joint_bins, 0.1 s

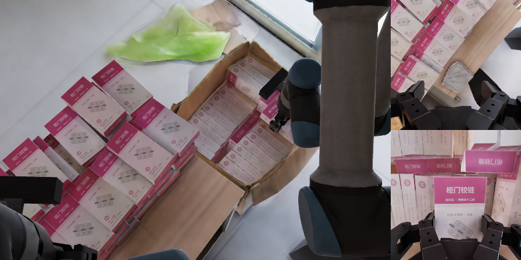R joints -220 -28 136 -198 -90 -46, 357 -374 267, 0 0 -100, 10 -99 0, 56. L joints -204 -117 116 -88 -90 18, 324 251 820, -3 1 -100, -67 -74 1, 85. Camera 157 132 1462, 27 -23 -94, -65 -76 0

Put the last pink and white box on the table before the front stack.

128 110 134 140 128 128 49 128 128 128 128 128 128 255
